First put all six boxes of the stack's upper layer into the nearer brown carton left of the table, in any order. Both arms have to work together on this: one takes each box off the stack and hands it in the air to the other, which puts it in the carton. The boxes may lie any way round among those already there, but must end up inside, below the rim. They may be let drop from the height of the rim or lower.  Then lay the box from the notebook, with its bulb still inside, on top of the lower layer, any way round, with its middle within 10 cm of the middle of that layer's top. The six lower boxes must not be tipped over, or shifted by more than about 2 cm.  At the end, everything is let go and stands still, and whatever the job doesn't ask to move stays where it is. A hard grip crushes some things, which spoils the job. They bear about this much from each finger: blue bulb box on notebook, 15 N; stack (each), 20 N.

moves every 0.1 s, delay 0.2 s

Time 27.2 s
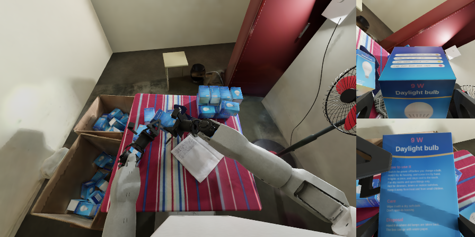C557 R488656343417542538542501591065e615636251 L477653344549504587544413479089e459652188 E500557

L502497508
L503497509
L504497509
L502497507
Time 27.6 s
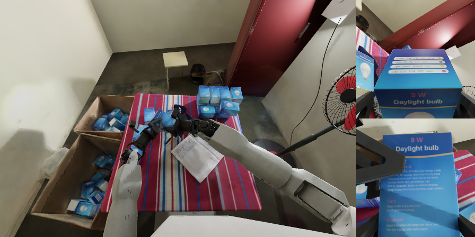C557 R488656343417542538542501591065e615636251 L478653346549504587544413479089e459653190 E500557

L501497504501500501495
L500497502501500501495
L500498501500501500495
L500498501500500500495
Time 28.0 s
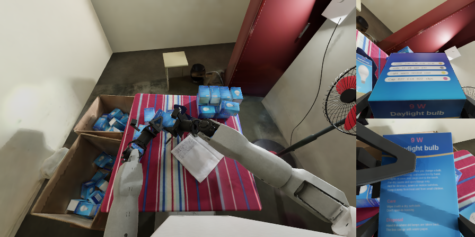C557 R488656343417542538542501591065e615636251 L478653348549504587545413479084e459653192 E500557

L500498502500500500495
L500497501501500500495
L500497501501500500495
L500499500500500500495
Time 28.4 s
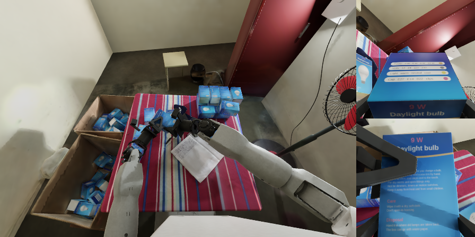C557 R488656343417542538542501591065e615636251 L478653348549504587545413479077e459653192 E500557

L500499500500500500495
L500499500500500500495
L500499500500500500495
L500499500500500500495
